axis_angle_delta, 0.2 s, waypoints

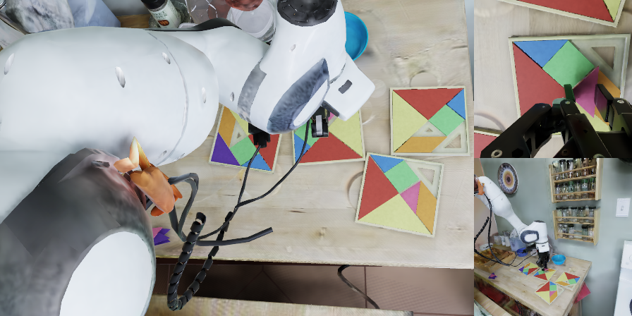R 468 -144 38, -1 2 -100, 100 5 -1, 28. Camera 144 -205 856, 28 24 -93, 7 -97 -23

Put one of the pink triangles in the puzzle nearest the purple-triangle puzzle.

position: 0.7 -0.6 -0.7; rotation: -0.47 -0.29 0.83 2.4; gripper: 1.8
